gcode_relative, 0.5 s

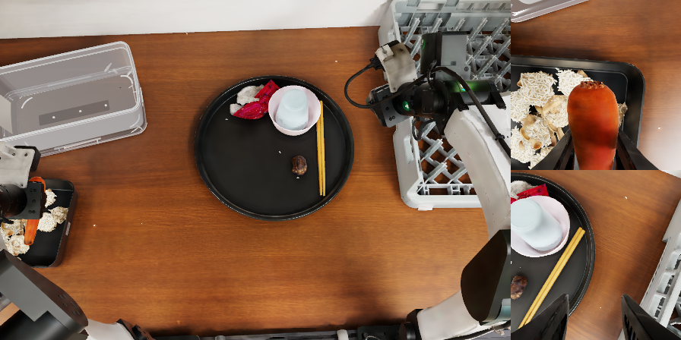R 442 -213 186, 51 24 -83, 42 -91 0, 39. L 297 464 101, 33 3 -94, -6 -100 -5, 29. Camera 28 47 893, 37 -2 -93, -5 -100 0

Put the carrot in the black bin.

T1 G91 G1 X19.5 Y44.5 Z-12.3 A-0.8 B4.6 C-4.0 S40.3
T2 G91 G1 X-1.1 Y73.0 Z-8.6 A0.6 B-0.1 C6.6 S23.5
